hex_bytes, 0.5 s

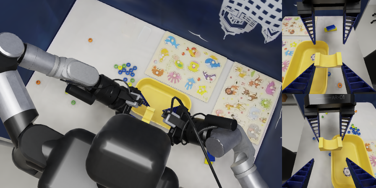R 70 1213 208, -71 63 32, 41 0 91, 78. L 15 1221 236, 76 57 -33, -40 0 -92, 60. Camera 1397, 0 97 25, 100 0 0

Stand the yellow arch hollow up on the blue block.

83F7FF8818008008003CA7FE800809800800800870
